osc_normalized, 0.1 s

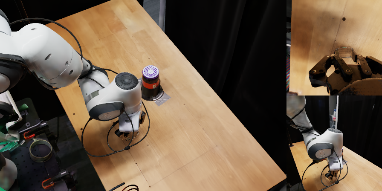R 500 -55 32, 1 0 -100, 94 34 0, 39. Camera 295 -613 1157, 24 51 -83, 90 -43 -1

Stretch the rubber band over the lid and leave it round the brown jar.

[0.000, 0.000, 0.000, 0.000, 0.000, 0.000, 0.05]
